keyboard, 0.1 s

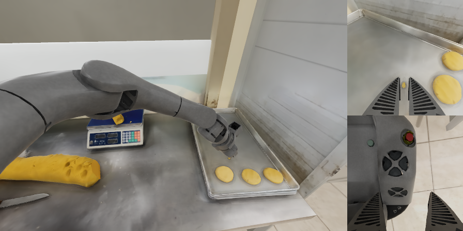R 254 1049 -76, 0 100 -2, 100 0 1, 119. L 292 567 461, 49 81 34, 57 -1 -82, 22. Base. Camera 648, 0 59 81, 100 0 0

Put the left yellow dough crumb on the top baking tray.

R> x1 L> r6
